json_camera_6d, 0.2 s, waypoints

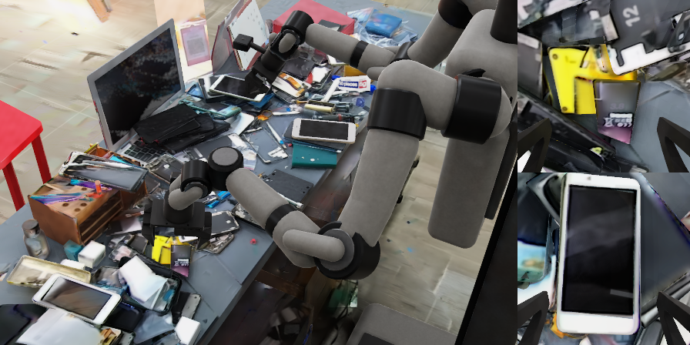R -8 -239 1710, -44 47 77, 38 -68 63, 89. L -167 140 1296, -14 69 71, 99 8 12, 86. Camera 1002, 0 -76 -65
{"right": {"position": [-0.008, -0.239, 1.710], "rotation": [-0.815, -0.568, -0.116, 0.382, -0.676, 0.630], "gripper": 0.089}, "left": {"position": [-0.167, 0.140, 1.296], "rotation": [-0.028, -0.715, 0.698, 0.990, 0.076, 0.118], "gripper": 0.086}}

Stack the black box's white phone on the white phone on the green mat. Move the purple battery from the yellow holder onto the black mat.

{"right": {"position": [-0.009, -0.237, 1.710], "rotation": [-0.817, -0.565, -0.115, 0.377, -0.675, 0.634], "gripper": 0.090}, "left": {"position": [-0.168, 0.140, 1.296], "rotation": [-0.028, -0.714, 0.699, 0.990, 0.076, 0.118], "gripper": 0.087}}
